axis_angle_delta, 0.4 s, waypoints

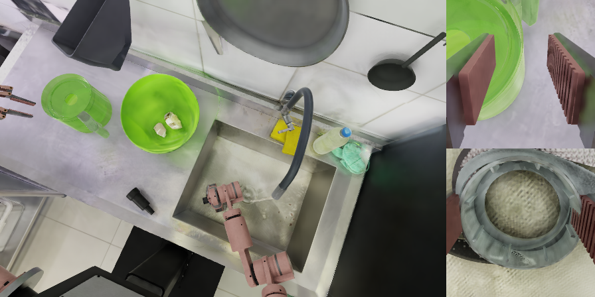R 359 -99 18, 0 0 -100, 79 62 0, 59. L 382 510 478, 20 -57 -79, -94 -33 1, 31. Camera 357 -134 1175, 19 8 -98, 38 -92 0

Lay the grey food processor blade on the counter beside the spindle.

right position: 0.0 0.4 4.9; rotation: -0.29 0.31 -0.90 4.0; gripper: 1.8
left position: 0.0 0.0 0.0; gripper: 3.3
